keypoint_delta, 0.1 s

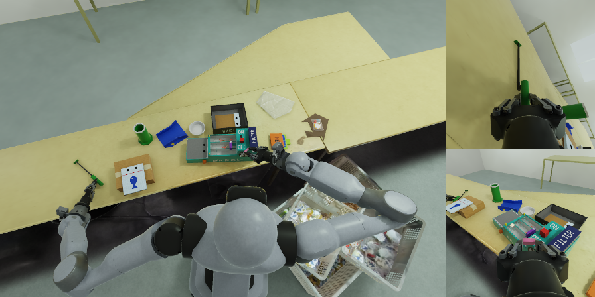R 118 1050 537, -62 58 52, 65 1 76, 30. L -700 1224 438, -6 43 90, 36 -83 42, 21. Camera 1249, 0 89 46, 100 0 0

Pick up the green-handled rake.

R500500500519500523481500477 L500500500504489505495511494
